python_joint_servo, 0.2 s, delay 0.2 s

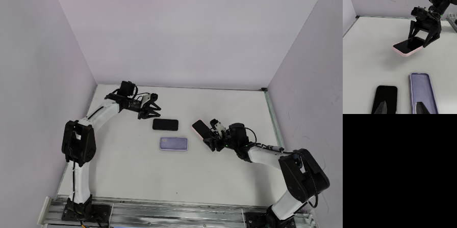R joints 26 100 46 16 -19 -4, 370 -156 83, 52 62 -59, -68 71 15, 75. L joints -17 123 102 -34 61 48, 438 112 194, 1 -91 -41, -100 -3 4, 36. Camera -117 17 992, 56 3 -83, 5 -100 0
right.servo_j([0.459, 1.746, 0.796, 0.273, -0.333, -0.073])
right.gripper.move(0.075)
left.servo_j([-0.295, 2.148, 1.778, -0.592, 1.060, 0.843])
left.gripper.move(0.036)

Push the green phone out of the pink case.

right.servo_j([0.443, 1.874, 0.919, 0.582, -0.641, -0.074])
right.gripper.move(0.034)
left.servo_j([-0.230, 2.083, 1.578, -0.043, 1.293, 0.507])
left.gripper.move(0.035)
